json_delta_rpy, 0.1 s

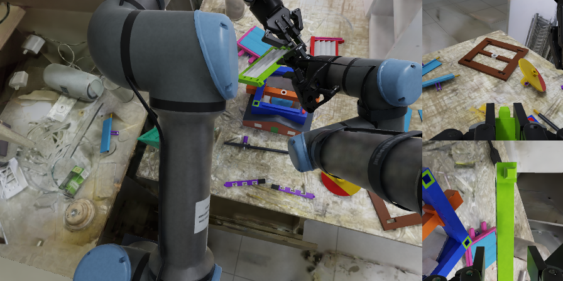R 569 2 276, 48 64 -60, 33 49 80, 36. L 645 -26 271, -51 -73 -45, -81 58 -1, 17. Camera 91 7 885, 36 21 -91, 23 -96 -13

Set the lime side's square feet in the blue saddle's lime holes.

{"right": {"position": {"x": 0.8, "y": 1.9, "z": -2.0}, "grip": 0.41}, "left": {"grip": 0.00}}
